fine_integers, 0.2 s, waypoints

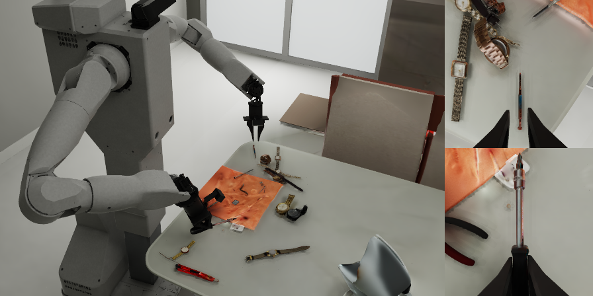R 387 -212 63, 29 29 -91, 70 -72 0, 16. L 384 344 73, 14 -31 -94, -92 -40 0, 19. Camera 910 -1437 1292, -29 77 -56, 93 35 0
38721,-21165,6279,-27084,-10959,-5841,1594,38447,34413,7256,24456,-16107,4248,1880

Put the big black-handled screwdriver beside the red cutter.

38958,-24992,6902,-28522,-7947,-6339,0,38445,34413,7249,24458,-16112,4251,2048
